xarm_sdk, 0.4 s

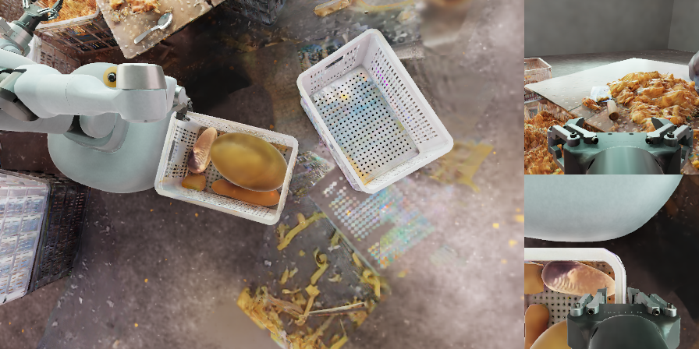R 110 -381 262, -7 9 -99, 100 0 -7, 32. L 416 201 438, 95 -15 -28, -15 -99 0, 102. Camera -41 -905 1438, -1 14 -99, 26 -96 -14
right.set_servo_cartesian([110.5, -381.4, 262.0, -176.1, -5.1, 89.7])
right.set_gripper_position(267)
left.set_servo_cartesian([416.5, 201.2, 438.5, 179.0, -73.9, -7.8])
left.set_gripper_position(850)

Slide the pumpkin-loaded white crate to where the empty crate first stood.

right.set_servo_cartesian([77.6, -383.6, 266.4, -172.2, -4.4, 89.6])
right.set_gripper_position(253)
